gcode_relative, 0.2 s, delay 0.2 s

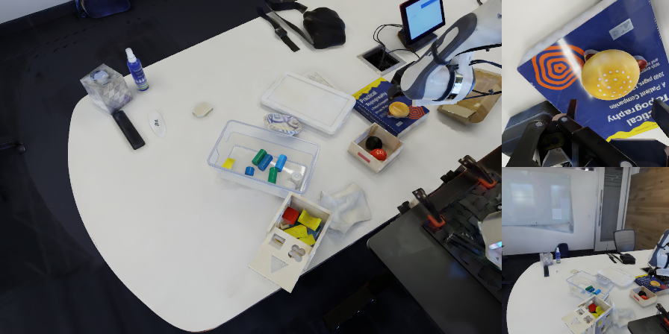R 521 -219 104, 26 -13 -95, 48 88 1, 85. Camera 122 690 968, 45 -28 -85, -55 -84 -1

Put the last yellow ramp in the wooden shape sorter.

G91 G1 X-0.4 Y0.8 Z3.9 A0.3 B-0.2 C0.1 S40.3
